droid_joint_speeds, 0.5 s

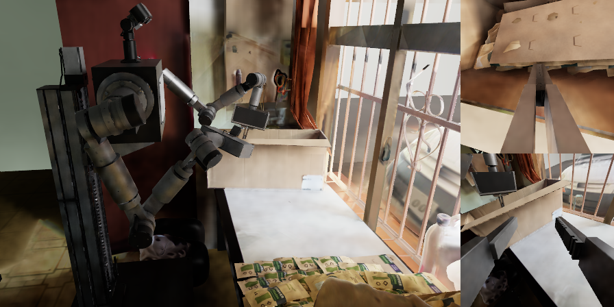R joints 107 -98 -87 -125 44 89 -21, 365 -64 352, 58 75 -32, 72 -65 -22, 44. L joints -137 -92 117 -82 -29 136 -117, 426 315 224, -24 5 -97, 95 -19 -24, 0. Camera 167 -1147 717, 13 93 -34, 99 -14 0

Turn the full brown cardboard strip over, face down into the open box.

[0.00, 0.00, 0.00, 0.00, 0.00, 0.00, 0.00, 0.52, 0.05, 0.03, 0.05, -0.06, -0.05, -0.02, -0.06, 1.00]
